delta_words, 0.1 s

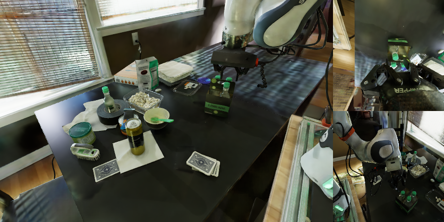R 249 322 649, 15 94 31, -92 1 40, 58. Camera 526, -2 60 80, 100 4 0

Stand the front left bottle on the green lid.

R right 1 down 1 near 3 tipleft 1 open 1
